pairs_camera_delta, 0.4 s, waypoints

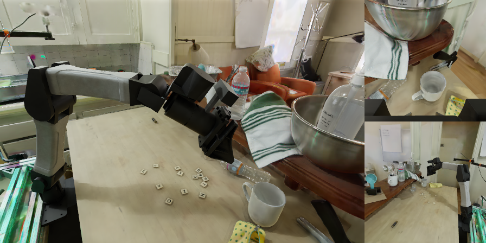R 114 85 469, 85 48 24, -1 46 -89, 38. Camera 488, 3 -88 -47

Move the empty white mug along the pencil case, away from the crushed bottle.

position x=+63 y=+58 z=-24 rotation rx=+0.6 ry=+7.5 rz=+3.4 grip=-1
